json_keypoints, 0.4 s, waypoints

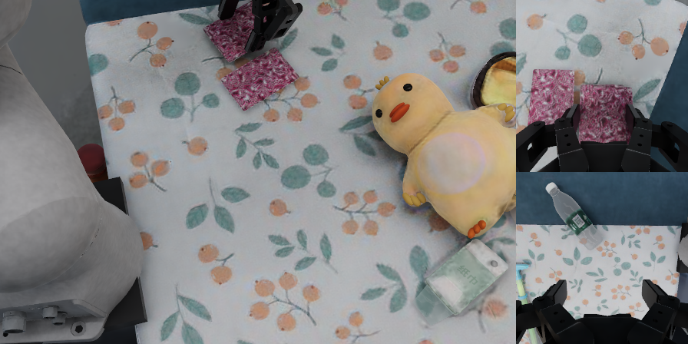R 328 -260 316, 1 0 -100, -100 2 -1, 85. L 247 503 27, -36 -14 -92, -36 93 0, 52. Camera 153 -8 769, 8 38 -92, 97 -23 -1
{"right": {"points": [326.1, -259.9, 436.4, 379.9, -260.5, 317.0, 275.1, -258.7, 315.8]}, "left": {"points": [289.8, 520.0, 137.7, 233.7, 537.0, 27.0, 259.9, 469.6, 26.9]}}

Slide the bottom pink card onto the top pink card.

{"left": {"points": [289.6, 531.3, 137.1, 235.0, 542.7, 26.7, 256.7, 486.7, 26.5]}}
